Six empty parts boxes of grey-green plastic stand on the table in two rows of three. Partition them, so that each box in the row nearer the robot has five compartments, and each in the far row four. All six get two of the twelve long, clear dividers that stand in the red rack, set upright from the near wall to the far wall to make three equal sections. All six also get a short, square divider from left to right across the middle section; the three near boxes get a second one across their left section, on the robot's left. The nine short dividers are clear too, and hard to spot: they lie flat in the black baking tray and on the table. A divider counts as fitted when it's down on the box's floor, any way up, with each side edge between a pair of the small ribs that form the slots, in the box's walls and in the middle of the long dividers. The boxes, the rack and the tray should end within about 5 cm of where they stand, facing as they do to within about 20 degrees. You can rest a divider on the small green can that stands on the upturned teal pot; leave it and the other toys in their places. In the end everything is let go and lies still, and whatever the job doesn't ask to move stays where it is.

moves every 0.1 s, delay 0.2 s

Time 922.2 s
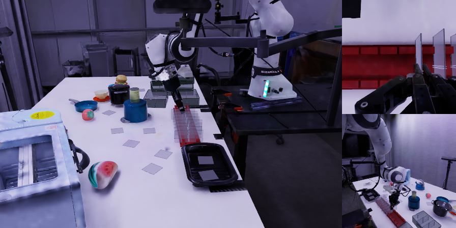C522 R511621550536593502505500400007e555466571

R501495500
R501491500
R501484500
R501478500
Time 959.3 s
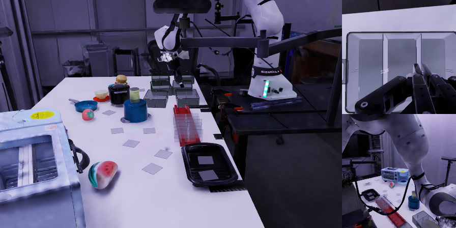C522 R515624652536593500497501400007e552473606

R500503500
R500503500
R500502500
R500502500
R500502500
R500502500499500500515
R500502500499500500515
R500502500499500500515
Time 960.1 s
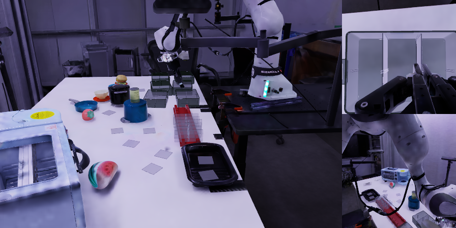C522 R515624652536593500496501400008e552473606

R500501500500499500506
R499497500
R499495500
R500495500
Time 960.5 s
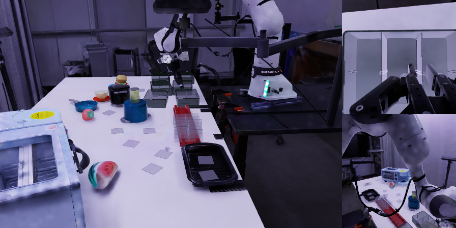C522 R515626652536593499496501400022e551474606

R501495500
R502495499
R502496499
R502496499
R502489499
R503483499
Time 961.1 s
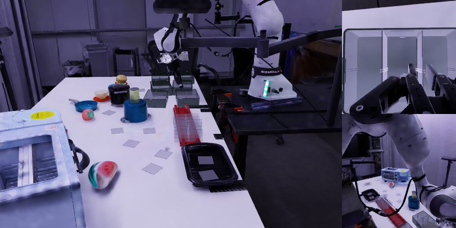C522 R514626652536593500496501400022e551474606

R504475499
R506468498
R508465487
R509465476
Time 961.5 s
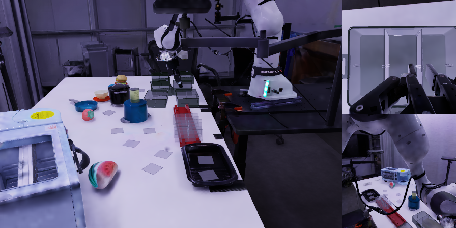C522 R513622653534594500496501400022e553472605

R509474455
R509483438
R509491422501499497500
R509496413501499497500
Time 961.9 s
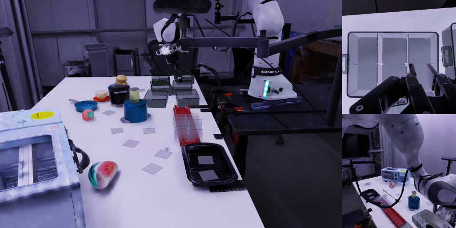C522 R512613646534594499497500400022e558466602

R509497410
R508497409502500499500
R507497410
R506497410501501501500
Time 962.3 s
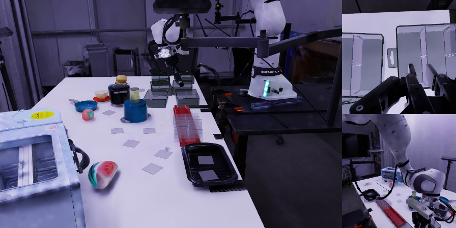C522 R512613621536593500501499400022e561462593

R506498410501501501500
R505498411
R504499411501501500500
R504499411
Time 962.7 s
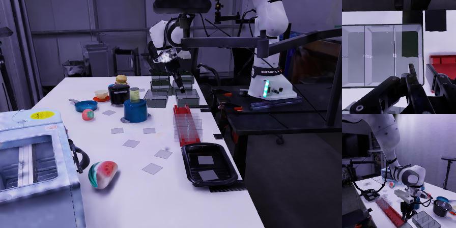C522 R513612593537593501504500400022e563459585

R503500415501501500500
R502500418
R500501426
R499502432
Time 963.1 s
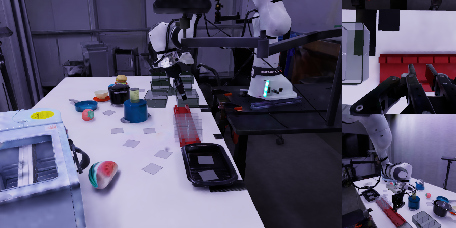C522 R514612565536593502506500400022e564459577

R498504441501503499500
R498506447501502498500
R499511456501503497500
R499516464501503497500
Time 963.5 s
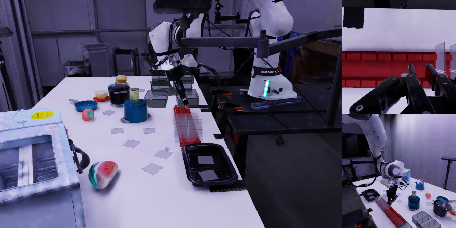C522 R514610545534594502507500400022e564459572

R500515476501503497500
R500513486501503497500
R499510492501504497500
R499508494501504497500
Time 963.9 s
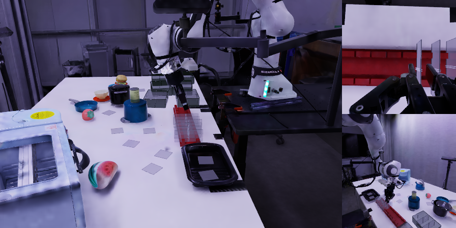C522 R513612536534594503508500400022e562461569

R500507495501504498500
R500506495501503498500
R501506496501502498500
R501504497
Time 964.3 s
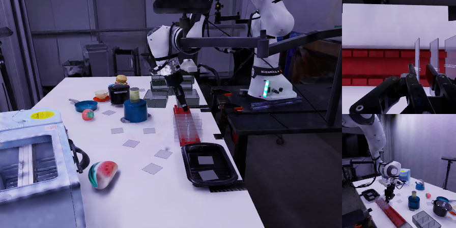C522 R513613535535594502507500400022e561462568

R501502498
hold
hold
R500498502
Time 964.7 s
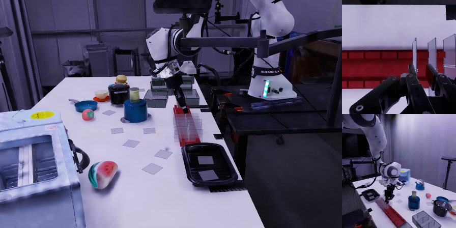C522 R513614534536593502505500400022e559463568

R500498503
R500499502
R501499501
R501499501
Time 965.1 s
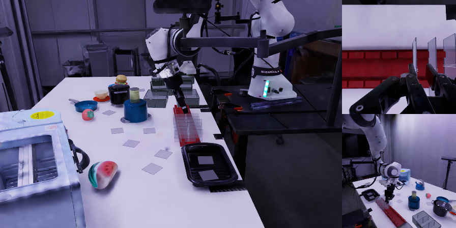C522 R513614534537593502505501400022e559464567

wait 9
R499501501
R498504501499500501500
R497505500
R498508500
R498511500
R499513499
R498515499
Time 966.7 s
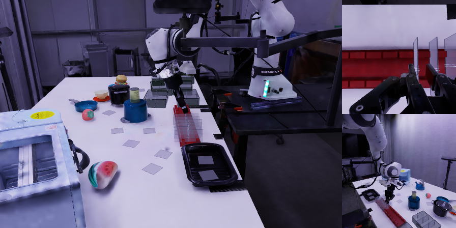C522 R513614535537593502505501400022e559464567

R498518499
R498519498
R498520498
R498520498499499500500
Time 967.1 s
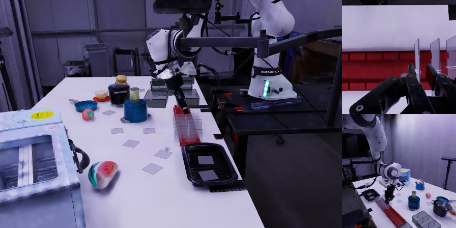C522 R514616535537593502505501400022e558464567

R498519499
R497516498
R495513498
R494511497
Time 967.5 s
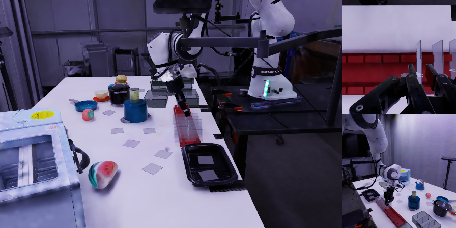C522 R515618535538593502505501400022e557465567

R494510497
R494510497
R495509498
R496507498
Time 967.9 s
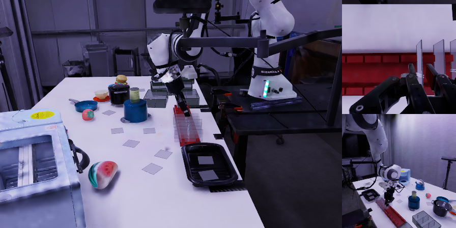C522 R515619535537593502505500400022e556466567

R496504499
R497502499
R498500500
hold
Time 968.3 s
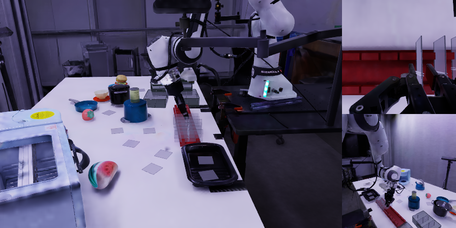C522 R514622535537593502505500400022e555467567

hold
R501498501
R501499501
R501499501
R501499501
R501498501
R501498501
R501498501
R501498501
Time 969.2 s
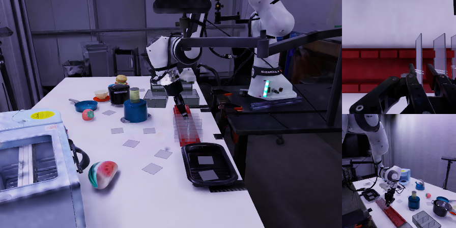C522 R513622535537593502506500400022e554468566

R501498501
R501498501
R501498501
R501498501
R501498501
R501498501501501500478
R501498501501501500478
R501499501501501500481
R501499501501501500490
R502499501501501500493
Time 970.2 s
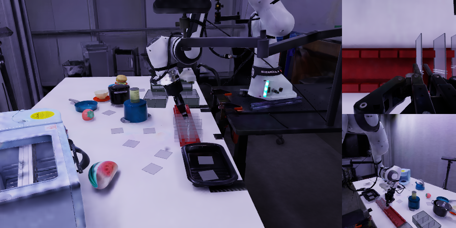C522 R513622535537593502506500400009e554468566

R502499500500500500493
R502499500500500500493
hold
hold
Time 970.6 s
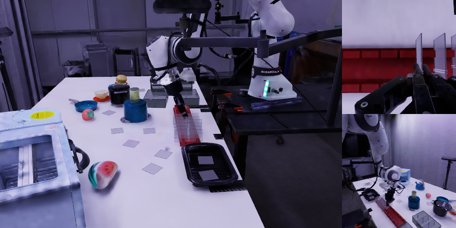C522 R513621535536593502505500400007e555467567

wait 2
R501496500
R500491500
R500484500
R500479500
R498475508
R495472515
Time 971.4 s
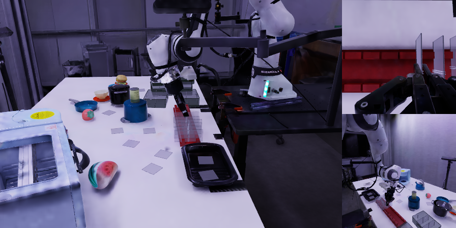C522 R514619535537593503506501400007e556466567

R490476532
R486481546499499501493
R482485562498498502493
R480487571498497503493
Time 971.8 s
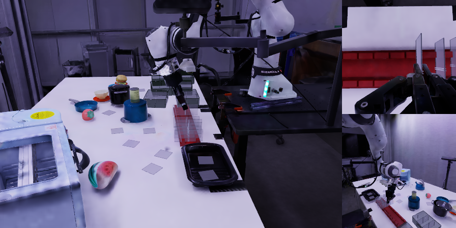C522 R512612540536593503504502400007e561462569

R479488578498496503493
R477488581498496503493
R476490582497495503493
R475493583497495503493
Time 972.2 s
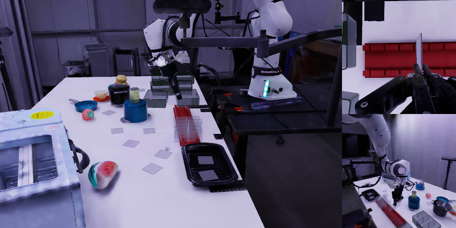C522 R507608562534594504505502400007e564459576

R474496583497495504493
R471498583498495504493
R468500583498495504493
R465503584498494505493
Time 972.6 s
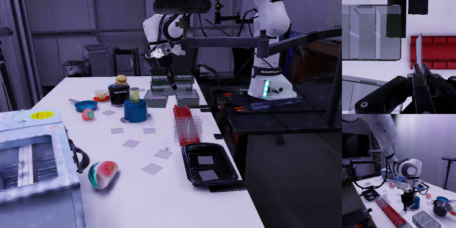C522 R502605588531595503506501400007e565458583

R464507585498494504493
R463511586498494504493
R462513586498494504493
R462515586498494503493
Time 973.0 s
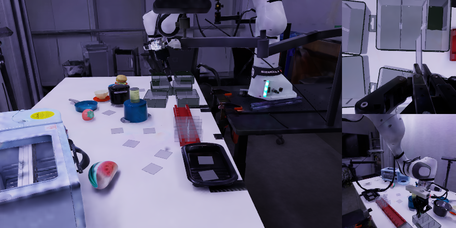C522 R496602614527596503508501400007e564459590

R463515582499495503493
R464515578499495502493
R467515569498495501493
R469515563498495501493
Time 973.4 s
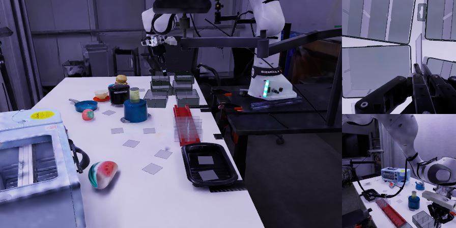C522 R489602639523597504510501401007e559464598

R472521552498496501493
R474526543497496501493
R479533527497497501493
R482537515497497500493
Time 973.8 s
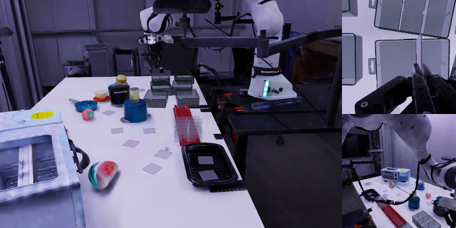C522 R484602657521598505512502401007e554470605

R485531506497498501493
R485524502497498501493
R485517502497498502493
R485513501497498503493
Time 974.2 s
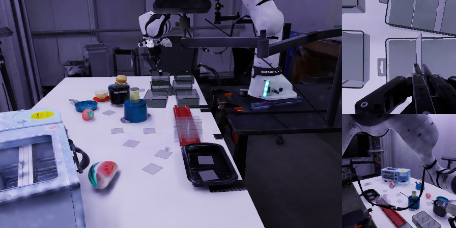C522 R483608662523597505513502401007e551475608

R486512501497498503493
R486512500497498503493
R488512501498498502493
R491510502
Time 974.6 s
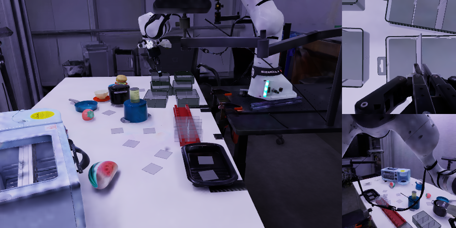C522 R482609662522597504513501401007e550476608

R494507502
R497503501
hold
R501497500
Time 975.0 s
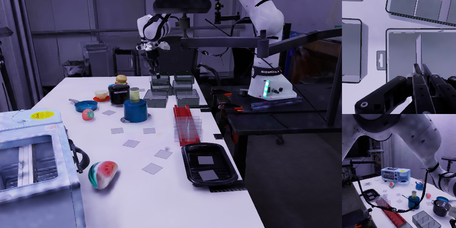C522 R480613662521598503515500401007e548479609

R501497499
R502497499
R502497498
R502497498
R502497499
R502497499
R502497499
R502498499
R503498499
R503499498
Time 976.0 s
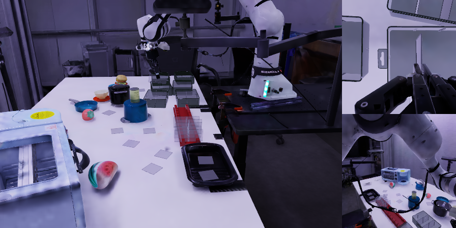C522 R479612663520598503515500401007e548479610

R503500498
R503500499
R502500499
hold
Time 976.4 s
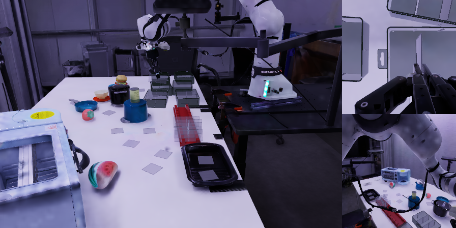C522 R479612663521598503515500401008e548479609

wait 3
R502501501
R505502501
R508503502501501500493
R507502502
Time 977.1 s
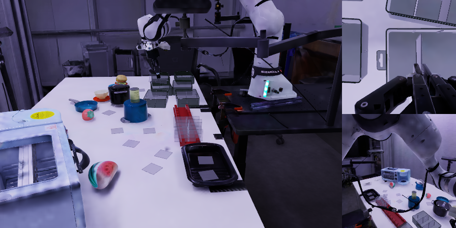C522 R480612662521598503515499401008e548479609

R508502504
R508501505
R509501505501501499493
R508501505502501496493
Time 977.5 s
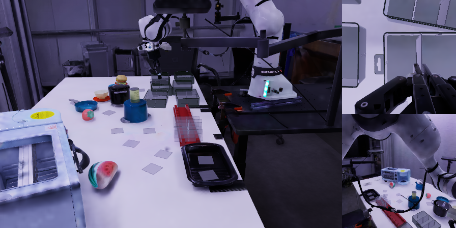C522 R482613662521598502515499401008e549478609

R506502505502500494493
R503503506503500491493
R501504507504500489493
R496506508504501488493
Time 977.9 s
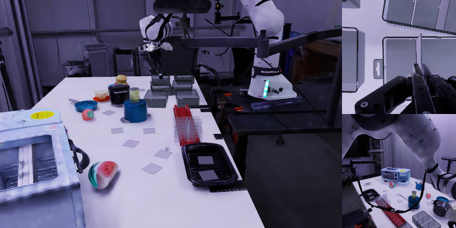C522 R484613661523597502514498401008e549478609

R493509509505501488493
R493512510505501490493
R493513511505500492493
R494511511504500494493
